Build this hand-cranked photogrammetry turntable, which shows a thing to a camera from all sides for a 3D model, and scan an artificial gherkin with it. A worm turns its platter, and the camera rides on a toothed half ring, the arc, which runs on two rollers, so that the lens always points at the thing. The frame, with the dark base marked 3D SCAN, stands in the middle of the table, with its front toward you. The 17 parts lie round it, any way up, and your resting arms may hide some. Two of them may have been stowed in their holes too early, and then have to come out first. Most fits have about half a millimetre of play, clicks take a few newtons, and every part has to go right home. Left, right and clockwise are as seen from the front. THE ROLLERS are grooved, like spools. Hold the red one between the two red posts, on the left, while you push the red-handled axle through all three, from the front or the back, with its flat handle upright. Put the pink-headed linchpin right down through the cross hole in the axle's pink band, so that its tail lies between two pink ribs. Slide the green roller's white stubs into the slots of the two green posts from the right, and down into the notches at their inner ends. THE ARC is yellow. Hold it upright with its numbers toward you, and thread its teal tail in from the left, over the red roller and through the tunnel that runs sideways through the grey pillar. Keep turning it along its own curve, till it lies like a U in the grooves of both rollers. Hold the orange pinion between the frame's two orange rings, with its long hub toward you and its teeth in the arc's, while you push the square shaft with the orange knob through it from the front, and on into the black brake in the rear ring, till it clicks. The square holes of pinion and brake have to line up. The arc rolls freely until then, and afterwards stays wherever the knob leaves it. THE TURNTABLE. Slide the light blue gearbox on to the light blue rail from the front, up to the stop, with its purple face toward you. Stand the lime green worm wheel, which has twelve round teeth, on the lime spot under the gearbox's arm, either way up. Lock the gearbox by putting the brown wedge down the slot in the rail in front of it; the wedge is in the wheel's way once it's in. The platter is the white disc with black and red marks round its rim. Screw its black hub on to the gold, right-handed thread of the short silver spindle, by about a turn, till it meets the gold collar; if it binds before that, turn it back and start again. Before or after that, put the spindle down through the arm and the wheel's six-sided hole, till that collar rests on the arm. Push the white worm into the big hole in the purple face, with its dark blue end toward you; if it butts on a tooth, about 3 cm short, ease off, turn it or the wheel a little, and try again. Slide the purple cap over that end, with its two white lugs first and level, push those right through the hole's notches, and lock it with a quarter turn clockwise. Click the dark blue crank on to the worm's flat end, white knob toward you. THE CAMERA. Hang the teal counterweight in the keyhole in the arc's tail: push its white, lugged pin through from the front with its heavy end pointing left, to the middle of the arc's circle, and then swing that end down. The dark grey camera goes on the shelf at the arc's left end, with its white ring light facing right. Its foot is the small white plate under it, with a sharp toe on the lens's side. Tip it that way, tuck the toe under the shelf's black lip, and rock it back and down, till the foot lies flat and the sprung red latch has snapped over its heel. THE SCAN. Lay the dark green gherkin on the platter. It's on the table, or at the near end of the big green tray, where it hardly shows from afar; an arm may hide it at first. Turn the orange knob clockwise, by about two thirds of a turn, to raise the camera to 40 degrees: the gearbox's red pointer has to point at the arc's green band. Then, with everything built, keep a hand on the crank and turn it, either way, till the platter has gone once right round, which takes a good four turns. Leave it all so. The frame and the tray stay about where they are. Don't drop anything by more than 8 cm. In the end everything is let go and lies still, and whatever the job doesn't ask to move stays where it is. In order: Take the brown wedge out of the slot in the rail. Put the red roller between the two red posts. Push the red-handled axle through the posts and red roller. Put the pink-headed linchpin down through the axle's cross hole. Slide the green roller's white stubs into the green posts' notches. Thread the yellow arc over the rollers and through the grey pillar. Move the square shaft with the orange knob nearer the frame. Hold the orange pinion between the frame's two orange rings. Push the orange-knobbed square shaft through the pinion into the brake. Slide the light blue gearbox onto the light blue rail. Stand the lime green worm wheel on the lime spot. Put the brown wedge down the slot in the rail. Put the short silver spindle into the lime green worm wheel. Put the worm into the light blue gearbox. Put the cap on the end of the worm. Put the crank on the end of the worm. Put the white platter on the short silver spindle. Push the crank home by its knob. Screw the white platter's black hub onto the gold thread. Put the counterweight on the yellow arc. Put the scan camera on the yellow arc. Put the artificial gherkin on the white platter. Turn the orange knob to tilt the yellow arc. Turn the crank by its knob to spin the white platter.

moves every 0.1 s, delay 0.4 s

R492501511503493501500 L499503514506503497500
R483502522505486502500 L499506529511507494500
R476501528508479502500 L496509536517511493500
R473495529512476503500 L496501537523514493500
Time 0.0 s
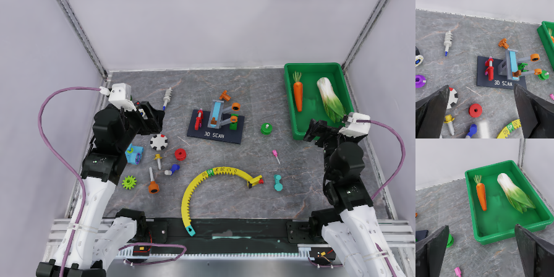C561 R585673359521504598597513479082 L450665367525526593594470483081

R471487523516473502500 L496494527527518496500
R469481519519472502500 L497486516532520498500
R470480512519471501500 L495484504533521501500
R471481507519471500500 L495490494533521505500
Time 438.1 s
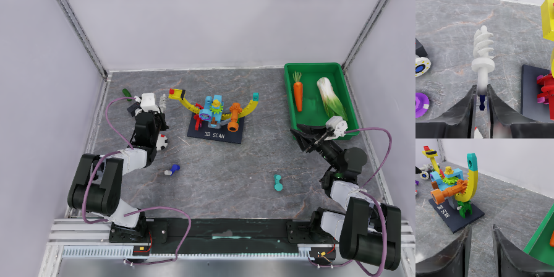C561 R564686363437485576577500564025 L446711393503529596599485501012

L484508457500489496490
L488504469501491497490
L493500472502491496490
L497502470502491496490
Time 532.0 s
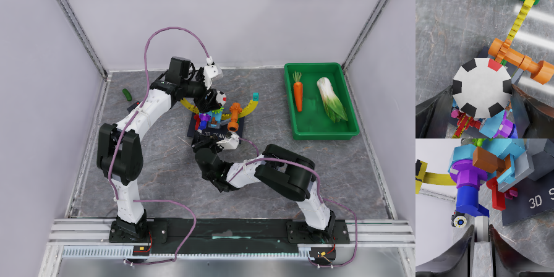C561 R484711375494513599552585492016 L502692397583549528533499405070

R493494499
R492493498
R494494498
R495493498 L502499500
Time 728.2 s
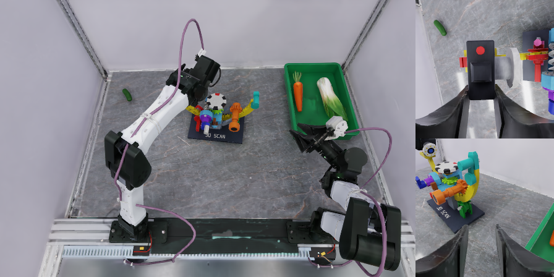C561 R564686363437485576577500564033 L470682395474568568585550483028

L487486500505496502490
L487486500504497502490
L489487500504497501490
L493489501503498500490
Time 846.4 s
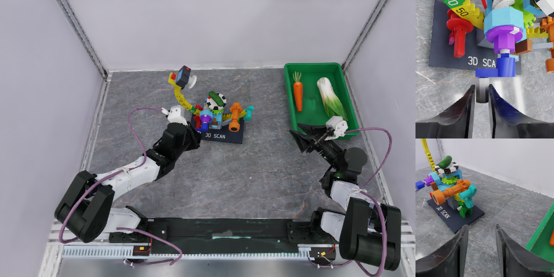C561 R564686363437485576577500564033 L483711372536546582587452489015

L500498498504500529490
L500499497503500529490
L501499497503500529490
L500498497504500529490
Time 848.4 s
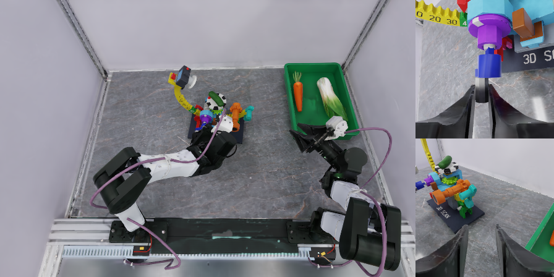C561 R564686363437485576577500564033 L482711373478536591573568491015

L503495494500501505490
L503496494500501505490
L502496495500501504490
L502497496500501503490
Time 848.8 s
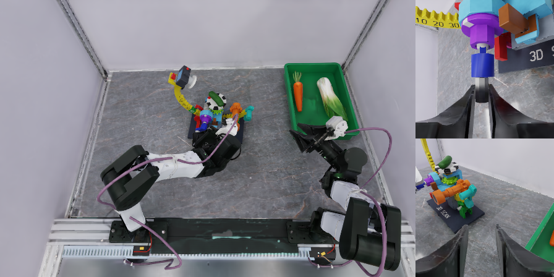C561 R564686363437485576577500564033 L482711373476533591566575490015

L502498497
L500498499
L499499502500499501490
L499499504
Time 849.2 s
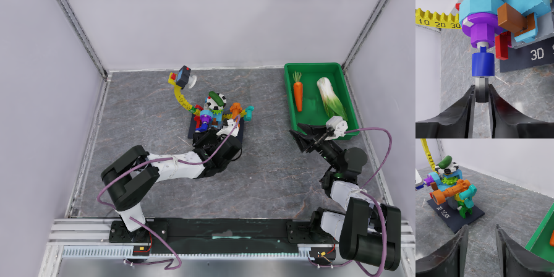C561 R564686363437485576577500564033 L482710372476532592564576490015

L500499506
L500498507
L500498508
L500498510502498497490
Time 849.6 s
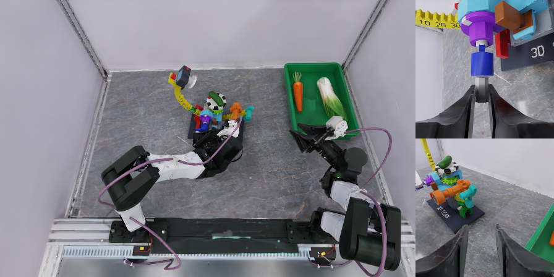C561 R564686363437485576577500564033 L482710372476532591561578489015

L500497511502498497490
L500497512502498496490
L499496513502498496490
L499496512502498495490
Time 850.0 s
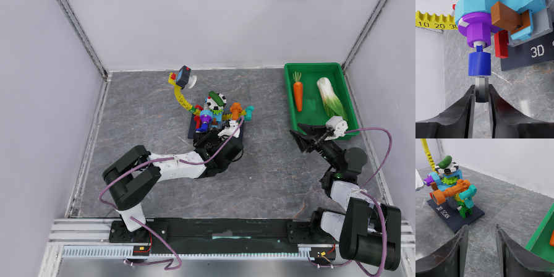C561 R564686363437485576577500564033 L483710372475533591560579488015

L500496511503498494490
L501496511503498494490
L501496510503498494490
L501496511503498494490
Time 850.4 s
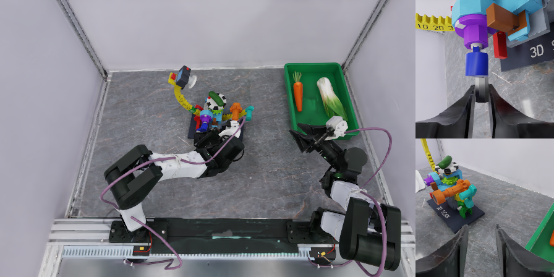C561 R564686363437485576577500564033 L483711372475533591558580487015

L501496510503498493490
L500500500500500500490
hold
hold
hold
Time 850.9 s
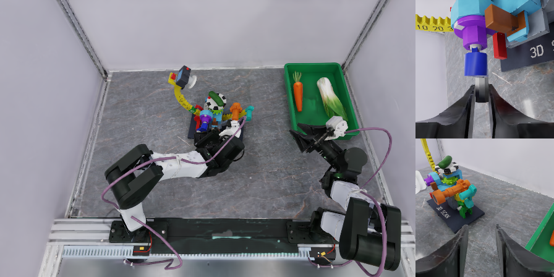C561 R564686363437485576577500564033 L483711373475533591558580487015

L498500499500499500517
L498500497500499500517
L497500497500499500515
L494504495
L491507494498499503500
L491507494498499503500
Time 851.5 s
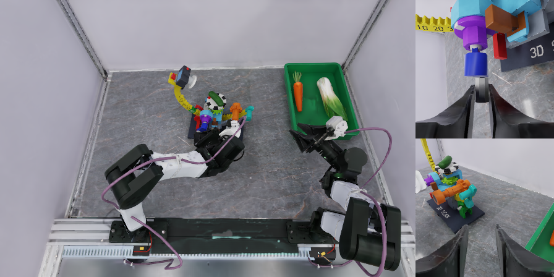C561 R564686363437485576577500564033 L484710373476532592559580488030

L491507494498499503500
L490507494498499503500
L490507494498499504500
L491507494498499503500
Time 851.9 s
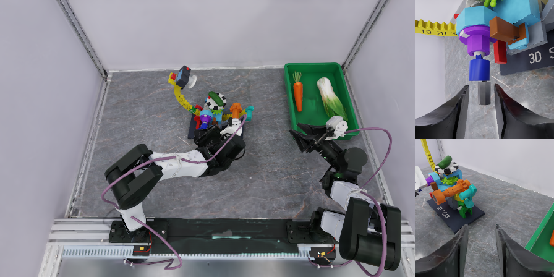C561 R564686363437485576577500564033 L485709374476532592560579489031

L492505495498499503500
L495502497
L496500498
L498499499
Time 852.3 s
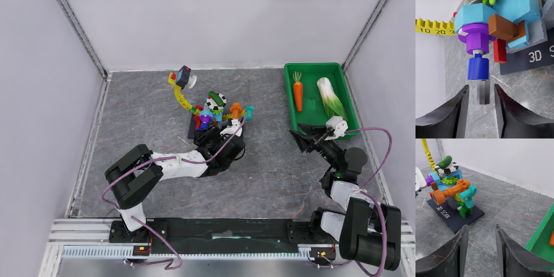C561 R564686363437485576577500564033 L484711373476532592559580488031

L498498499
L499497500
L500497500
L500497500
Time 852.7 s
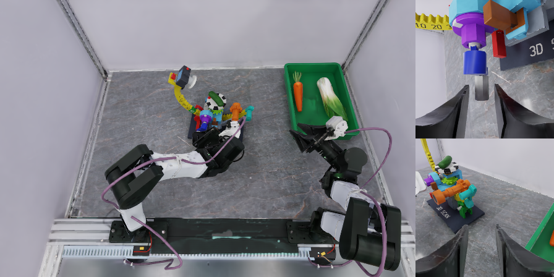C561 R564686363437485576577500564033 L483712372475533591558580487031

hold
L505494499501499499500
L510490498502499497500
L516485498503498496500
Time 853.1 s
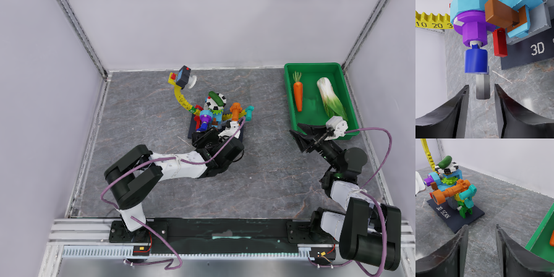C561 R564686363437485576577500564033 L482711372474533591558580487031

L520480499504498495500
L515485501503498496468
L507494501501498498468
L501502501499499501481
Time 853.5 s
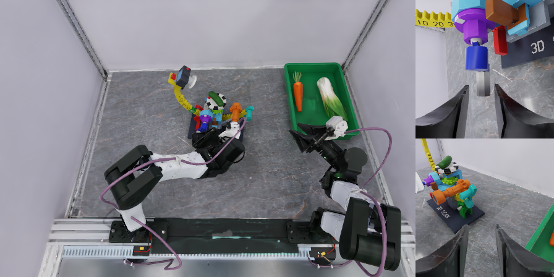C561 R564686363437485576577500564033 L484710371475532591559580488031

L501502502
L502501503
L503501503
L503501503
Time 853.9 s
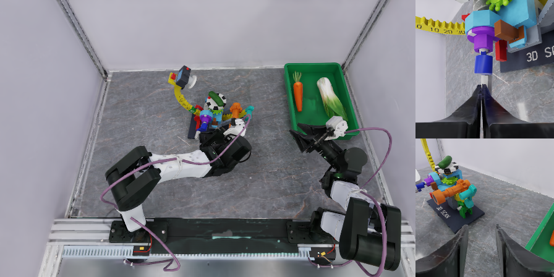C561 R564686363437485576577500564033 L487706370475531592562578491000

L503502503
L501503502
L500504501
L500502500
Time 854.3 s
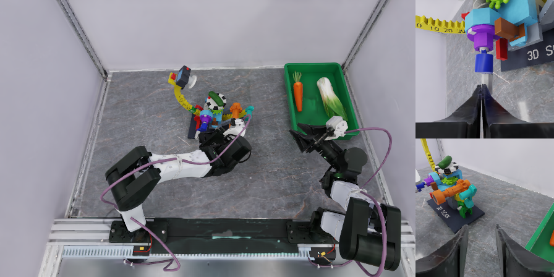C561 R564686363437485576577500564033 L487705370475531592562578491000

hold
hold
hold
L500500503
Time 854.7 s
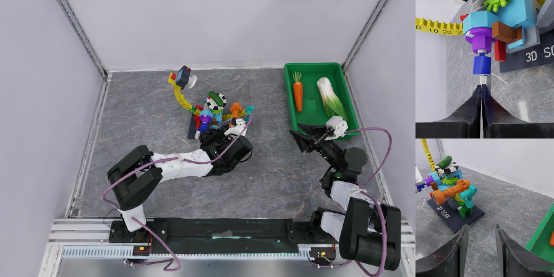C561 R564686363437485576577500564033 L488706371475531592561578490000

L500499506500499500500
L500499506
L501498507
L500498507
L499498508
L499499508
L499499507
L499498508500500499500
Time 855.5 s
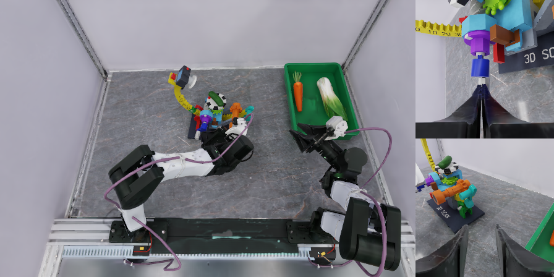C561 R564686363437485576577500564033 L489706371474531592562578491000

L500498508
L500497508
L501497508
L502497508501500498500
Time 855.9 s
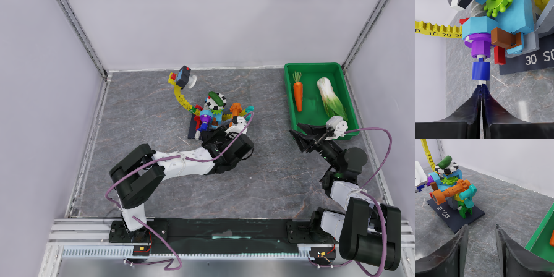C561 R564686363437485576577500564033 L489706372474531591561579491000

L502498508
L502498509
L501498509
L501497510501500497500
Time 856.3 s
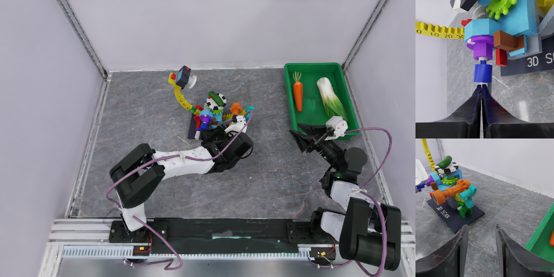C561 R564686363437485576577500564033 L488705373473531591562578492000

L501497510501500496500
L501497511501500496500
L501497511501500496500
L502497512501500496500
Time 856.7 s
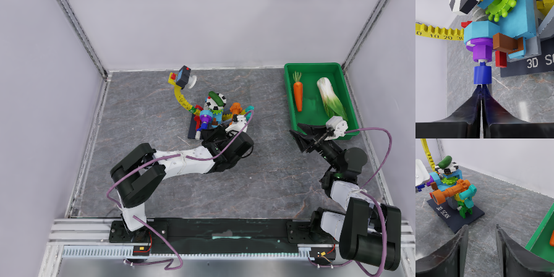C561 R564686363437485576577500564033 L489705374473530591561579492000

L502496512501500496500
L503497510500500496500
L503497510500500496500
L503497510501500496500
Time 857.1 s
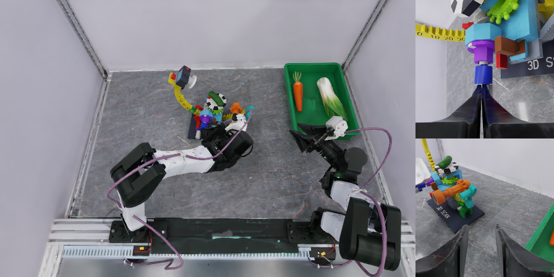C561 R564686363437485576577500564033 L488705375472530591562578493000

L503497510501500495500
L503497510501500495500
L503497510501500495500
L503497510501500495500
